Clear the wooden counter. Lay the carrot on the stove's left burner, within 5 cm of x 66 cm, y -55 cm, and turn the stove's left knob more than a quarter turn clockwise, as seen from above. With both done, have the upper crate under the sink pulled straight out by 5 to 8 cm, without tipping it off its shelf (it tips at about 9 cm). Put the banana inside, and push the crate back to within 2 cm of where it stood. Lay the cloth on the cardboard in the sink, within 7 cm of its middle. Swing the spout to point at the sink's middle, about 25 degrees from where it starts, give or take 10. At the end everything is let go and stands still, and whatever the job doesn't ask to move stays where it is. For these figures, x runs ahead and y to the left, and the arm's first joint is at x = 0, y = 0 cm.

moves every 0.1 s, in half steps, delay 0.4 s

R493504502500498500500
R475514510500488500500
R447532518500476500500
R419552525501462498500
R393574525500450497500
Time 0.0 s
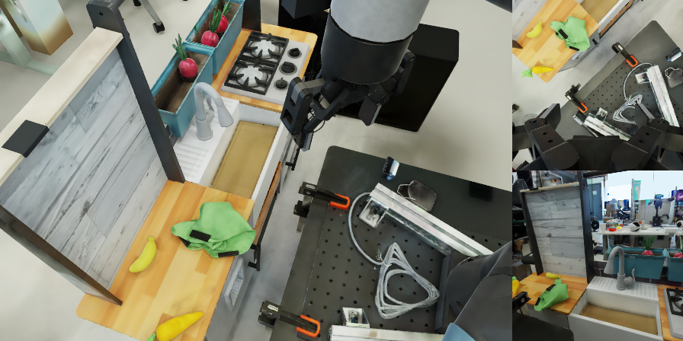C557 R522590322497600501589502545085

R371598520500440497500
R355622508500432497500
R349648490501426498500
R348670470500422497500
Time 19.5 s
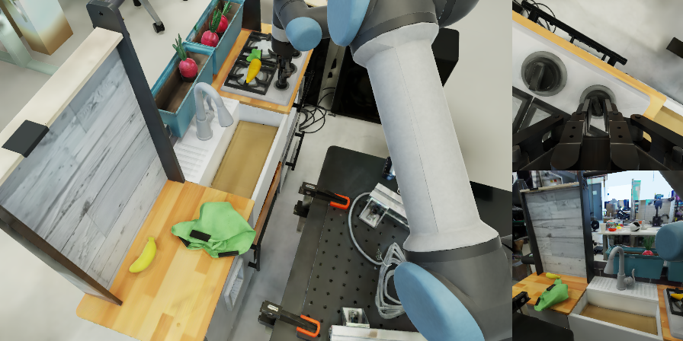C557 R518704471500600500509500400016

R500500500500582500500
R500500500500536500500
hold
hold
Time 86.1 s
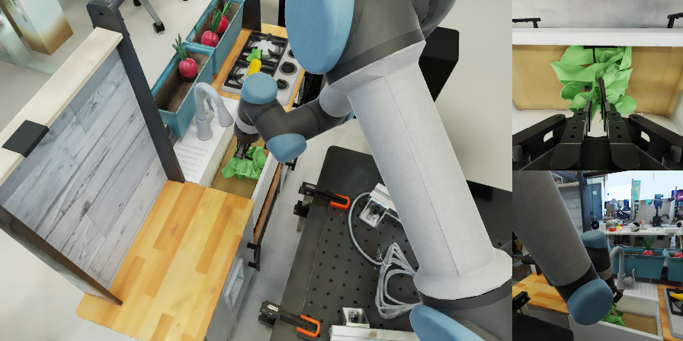C557 R488715407483598514469508405013

hold
hold
hold
hold
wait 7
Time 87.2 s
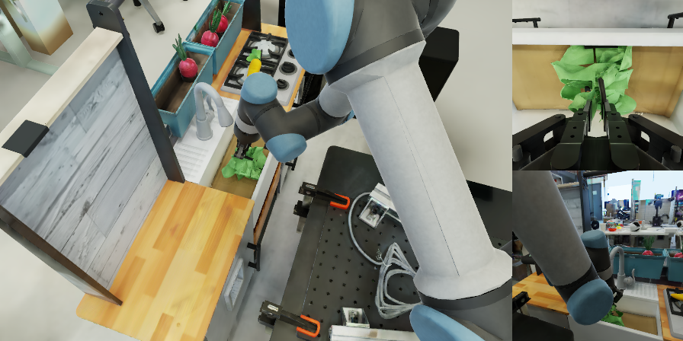C557 R488715407483598514469508405013

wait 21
R500500500500500500540
R500500500500500500540
R500500500500500500540
R500500500500500500533
R500500500500500500519
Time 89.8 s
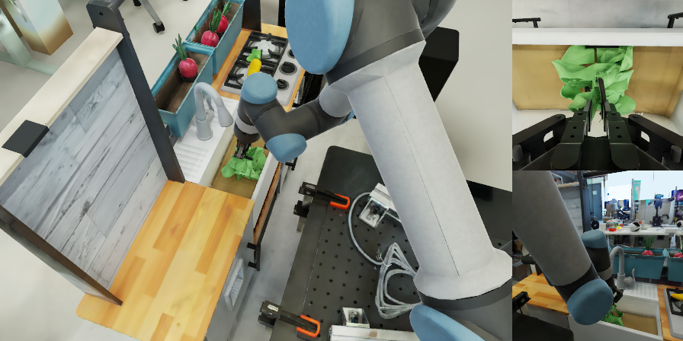C557 R488715407483598514469508405013

R500500500500500500507
hold
hold
hold
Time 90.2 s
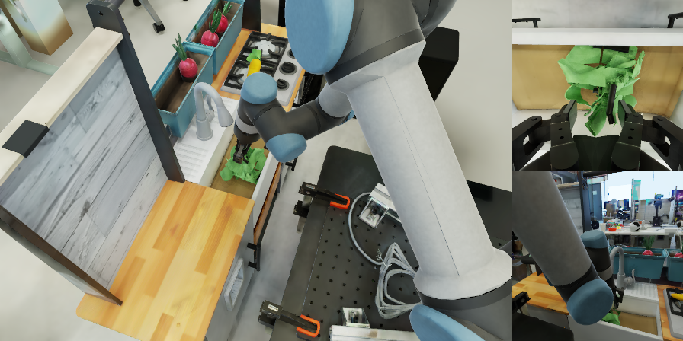C557 R488715407483598514469508405052

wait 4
R511464494498502506530
R520430486494506513530
R523398483492514527530
R516396482492518536516
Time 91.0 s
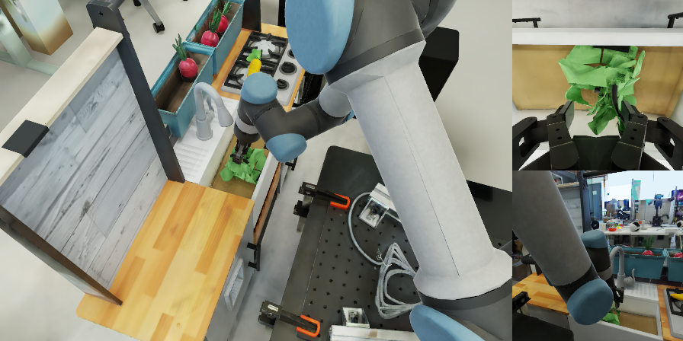C557 R488715407483598514469508405055

R509432489496514526500
R504470495498506511500
hold
hold
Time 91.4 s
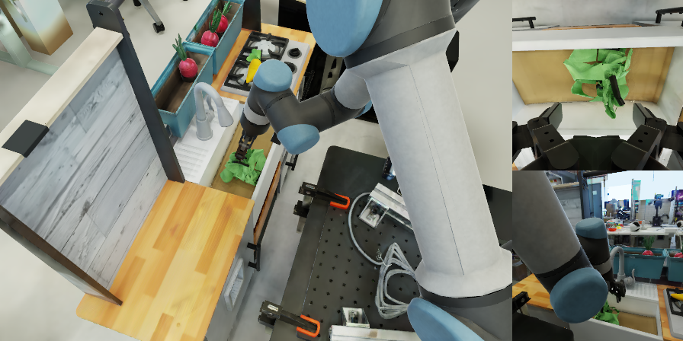C557 R491703405474596512464502407083

hold
hold
hold
hold
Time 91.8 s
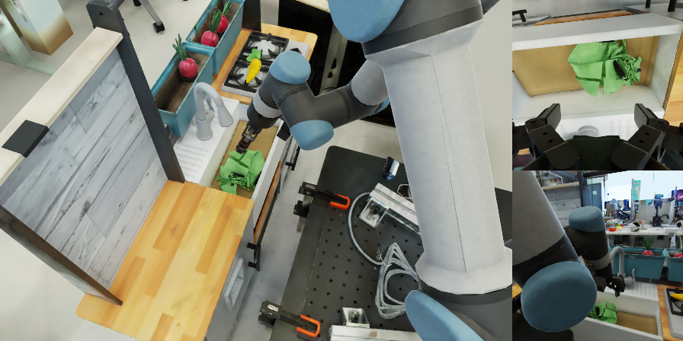C557 R491697404467594512460498408085

hold
hold
hold
R475476507501508514500
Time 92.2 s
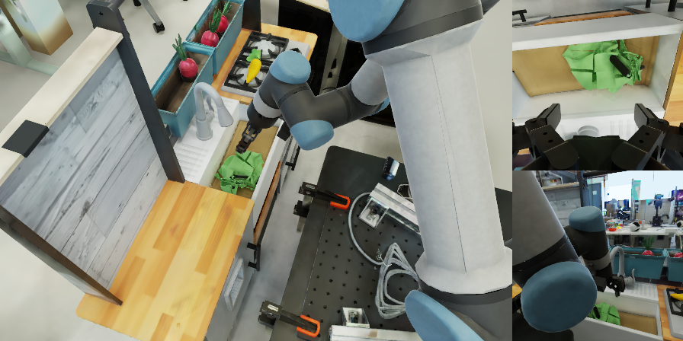C557 R491697404467593512460497408085

R451452516502516528500
R428430527501514530500
R423428536500508521500
R448450529501502511500
R475476513502500507500
R497494500
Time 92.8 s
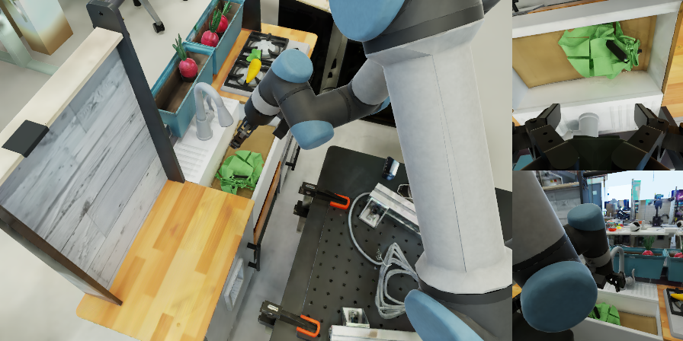C557 R486692406458590514455493411085

R497496500
R499496502
R499496502
hold
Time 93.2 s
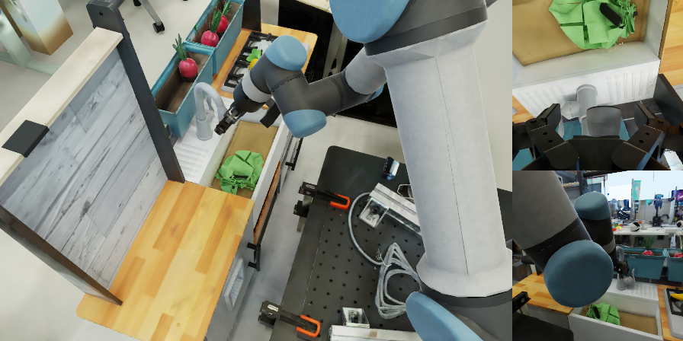C557 R478685410452586515454490412085

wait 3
R505498512
R510498522
R515500532
R516502530
R516506530
R511506518
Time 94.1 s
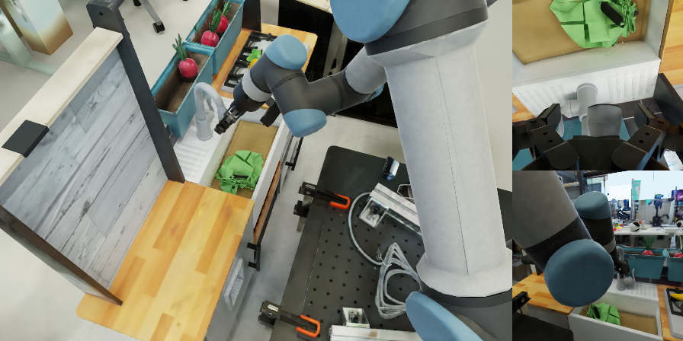C557 R479684411452586515455490411085

R511508518
R514508520
R517508529
R517508529
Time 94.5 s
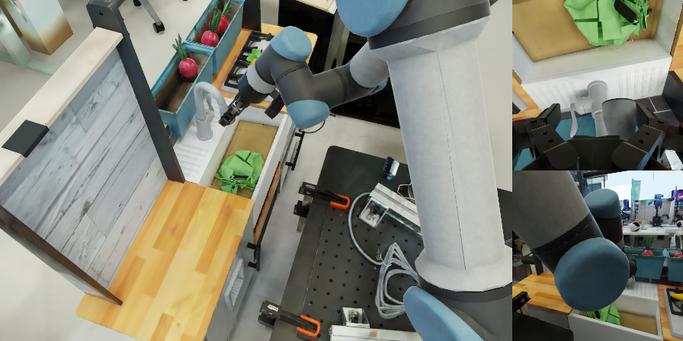C557 R481684416451586516455491411085

R517508529
R513508519
R524488494
R536466471
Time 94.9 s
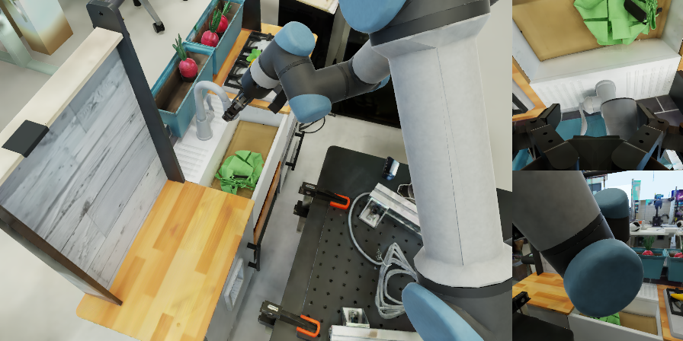C557 R483684420451586516455491411085

R560442465
R572432470
R551454484
R524480491
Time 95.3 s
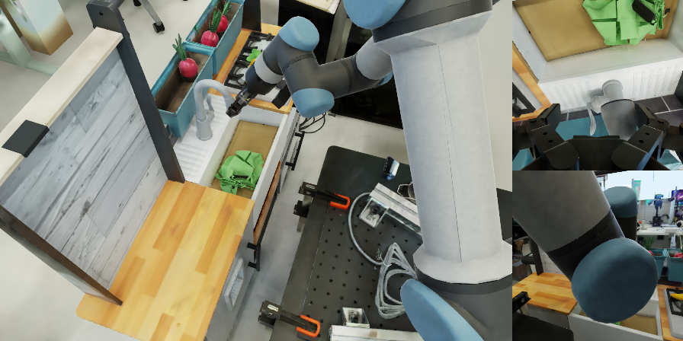C557 R486682422452586516455491411085

hold
R503504497
R503504497
R501504498
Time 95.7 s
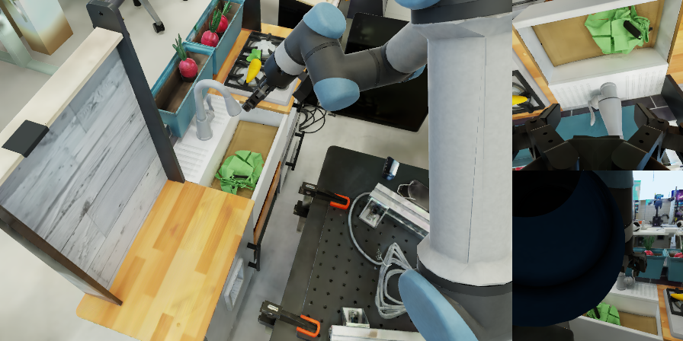C557 R496672418452586516455491411085

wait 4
R500502497498502499500
R497506495494506498500
R494514492490510496500
R488520489488514495500
R485526484484520494500
R482530479481524491500
R480536474477530490500
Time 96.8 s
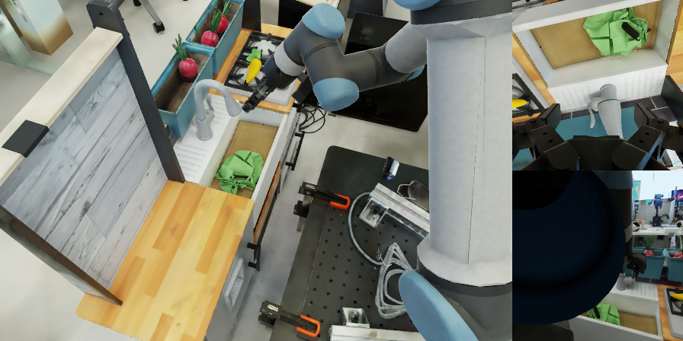C557 R496673417453587515453489413085

R478540473475532486500
R477544469473536485500
R477546466475538483500
R478548462476542482500
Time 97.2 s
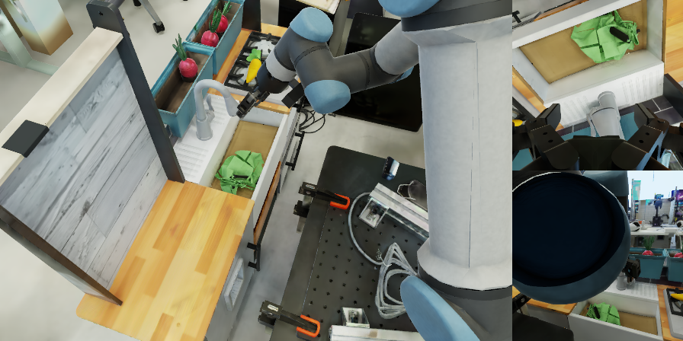C557 R493678414458590511442482421085

R477548459477544480500
R479546457477546477500
R480546456481546476500
R482544457483546474500
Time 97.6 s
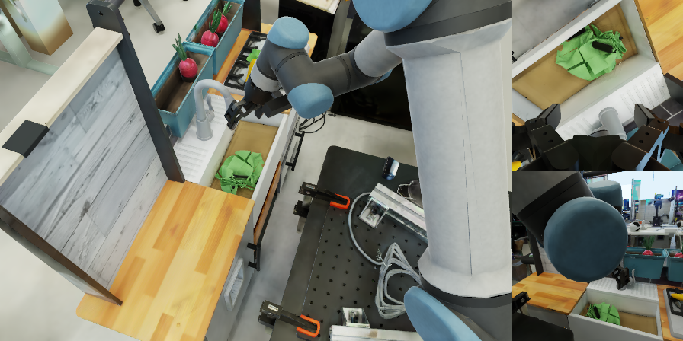C557 R490686408468595504424477440085

R483544456486544474500
R483540456488544474500
R486538456493542475500
R487534457496542475500
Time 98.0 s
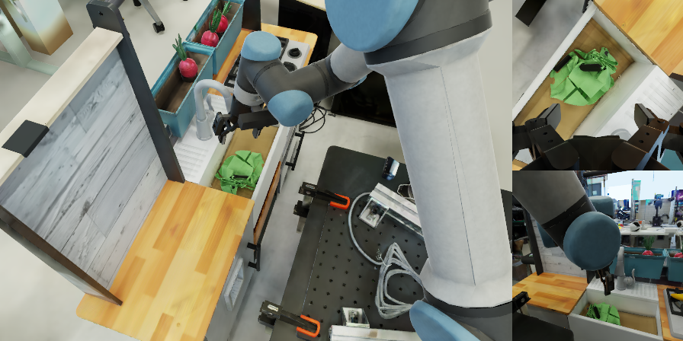C557 R486694400482598498407483467085

R489532461497538476500
R491528465500536476500
R494524468503530479500
R494520471503528481500
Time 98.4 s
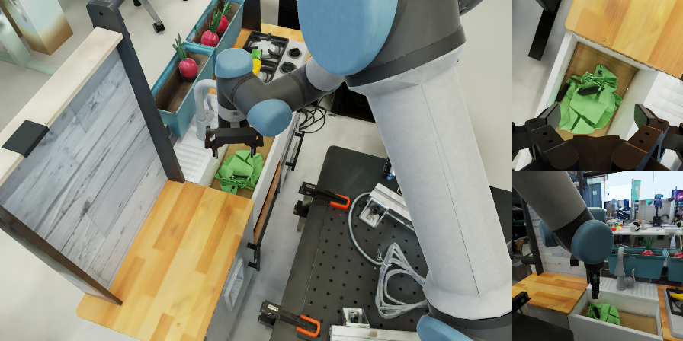C557 R484701392497600494400497494085

R493518475503522484500
R495514482502518489500
R496510486502512491500
R499506492502508494500
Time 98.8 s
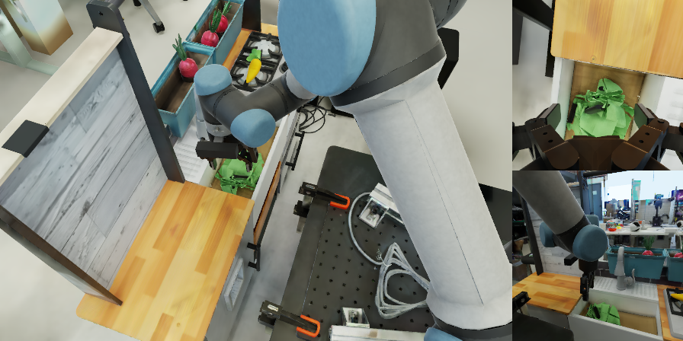C557 R482706386510599493402511516085

R497502497
hold
hold
hold
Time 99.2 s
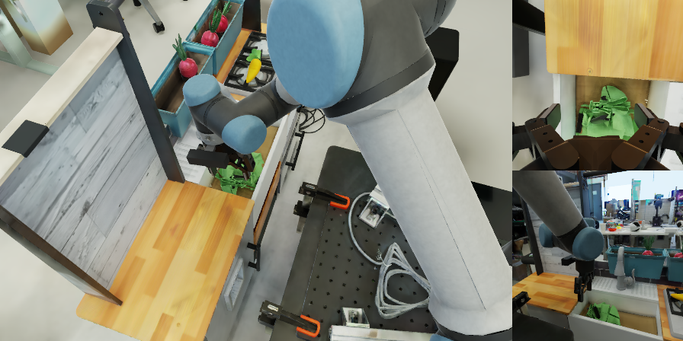C557 R482709382516598493405517527085

hold
R498502499500500500460
R500504500500500500460
R500506500500500500460
R500506500500500500460
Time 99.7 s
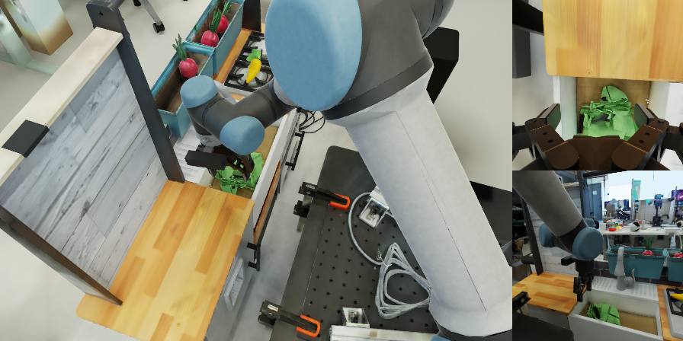C557 R482709382517598493406518528085

R499506502500500500460
R499506502500500500460
R499506502500500500472
R500506500500500500488
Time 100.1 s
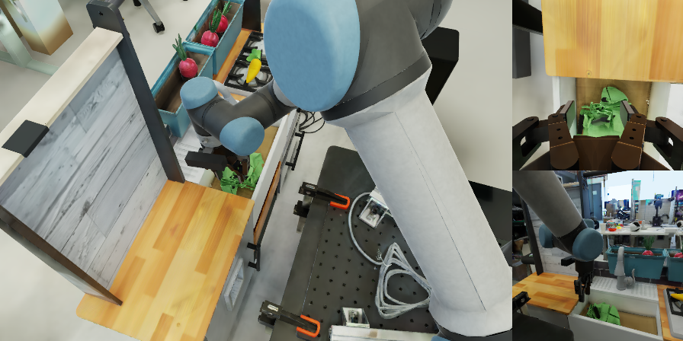C557 R482709382517598493406518528049

R499504502
R499504502
R499504502
R500506500
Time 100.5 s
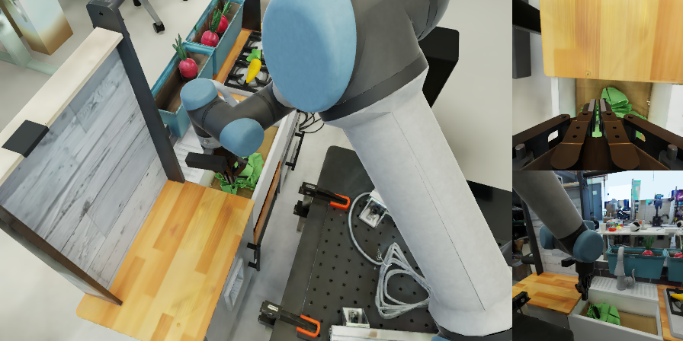C557 R482711382517598493406519528004

R500506500
R499506502
R497506500
R497504500
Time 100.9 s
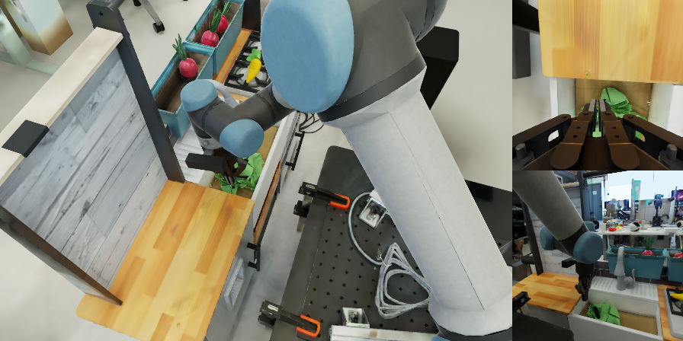C557 R482711382517598493406519528004

R500504500
R500504500
R500506500
R500506500
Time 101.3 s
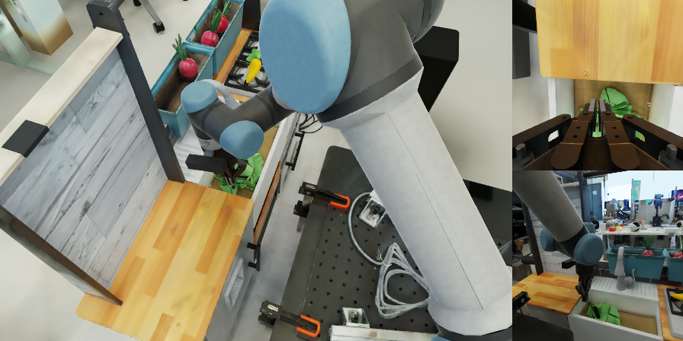C557 R481712382517598493406519528004

R500506500
R499506502
R499506502500500503496
R499506502500500503514
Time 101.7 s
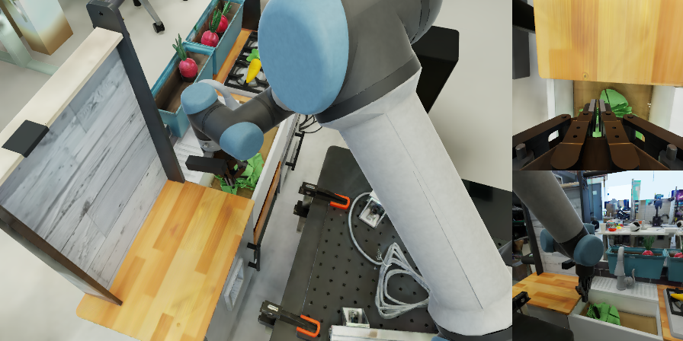C557 R481713382517598493406519528004

R500506500
R502506501
R502506501500500500491
R502506501500500500486
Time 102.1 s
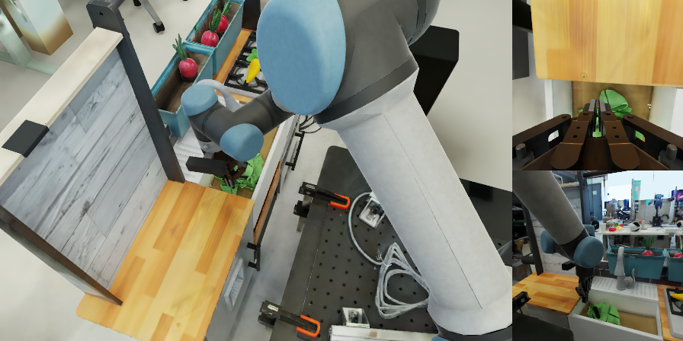C557 R481714382517598493406518528003

R500506500500500500486
R499506502
R499504502
R499504502
